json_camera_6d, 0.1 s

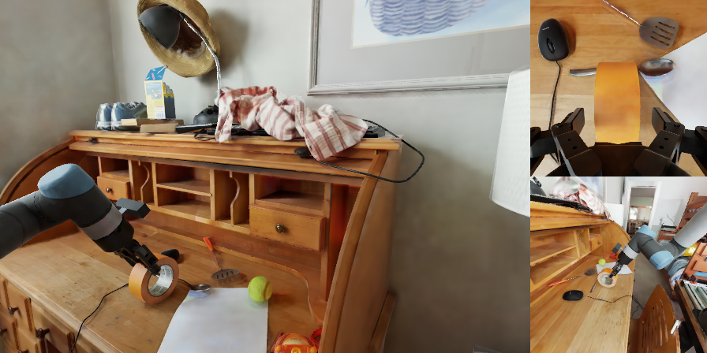R -299 222 697, 27 75 60, 85 10 -51, 75. Camera 453, 0 -98 -19
{"arm": {"position": [-0.299, 0.222, 0.697], "rotation": [0.443, -0.651, 0.616, 0.855, 0.099, -0.510], "gripper": 0.075}}

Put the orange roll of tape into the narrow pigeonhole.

{"arm": {"position": [-0.299, 0.222, 0.697], "rotation": [0.443, -0.652, 0.615, 0.854, 0.098, -0.510], "gripper": 0.035}}
